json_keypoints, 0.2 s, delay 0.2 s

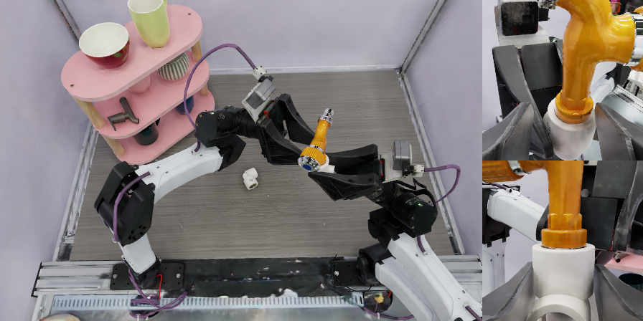R 137 -118 390, 21 79 57, 97 -21 -7, 37. L 157 -103 419, -48 -80 36, -83 54 12, 42. Camera -159 18 955, 48 2 -88, -1 -100 -3
{"right": {"points": [111.3, -213.0, 320.8, 108.9, -112.1, 391.8, 164.9, -124.2, 387.6]}, "left": {"points": [214.3, -6.6, 376.2, 131.5, -86.3, 422.7, 183.1, -120.0, 415.5]}}

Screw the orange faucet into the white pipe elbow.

{"right": {"points": [106.1, -251.1, 328.3, 131.6, -150.5, 389.3, 150.7, -155.5, 386.2]}, "left": {"points": [272.6, 62.3, 397.4, 207.6, -32.5, 443.6, 264.7, -54.9, 436.7]}}
